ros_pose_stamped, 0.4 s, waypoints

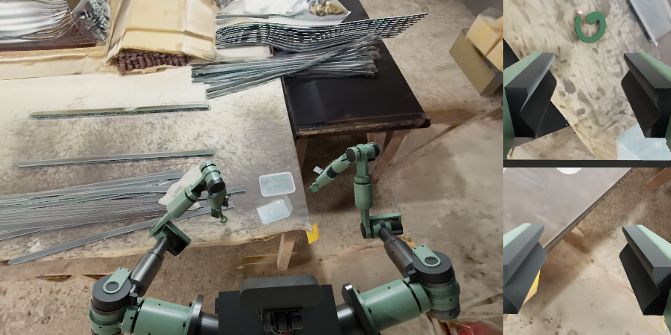R 544 -253 132, 20 22 -95, 73 -68 0, 48. L 455 167 118, -3 -5 -100, 89 -45 0, 42. Camera -117 48 1321, 55 -1 -84, -6 -100 -2
right_pose: {position: {x: 0.5443, y: -0.2533, z: 0.1322}, orientation: {x: -0.906, y: -0.396, z: -0.140, w: 0.061}}
right_gripper: {position: 0.0475}
left_pose: {position: {x: 0.4554, y: 0.1665, z: 0.1182}, orientation: {x: 0.853, y: 0.522, z: -0.025, w: 0.016}}
left_gripper: {position: 0.0424}

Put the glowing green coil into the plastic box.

right_pose: {position: {x: 0.5442, y: -0.2534, z: 0.1319}, orientation: {x: -0.906, y: -0.396, z: -0.139, w: 0.060}}
right_gripper: {position: 0.0483}
left_pose: {position: {x: 0.4564, y: 0.1663, z: 0.0322}, orientation: {x: 0.824, y: 0.565, z: -0.037, w: 0.017}}
left_gripper: {position: 0.0444}
